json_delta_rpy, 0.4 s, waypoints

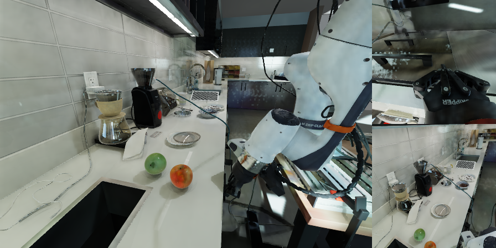R 316 253 -95, 33 -15 -93, 8 99 -13, 0. Camera 358 720 340, 22 -91 -35, -97 -23 0

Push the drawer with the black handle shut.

{"arm": {"position": {"x": 20.0, "y": 5.2, "z": -2.2}, "rotation": {"roll": -0.1, "pitch": -1.5, "yaw": 1.8}}}
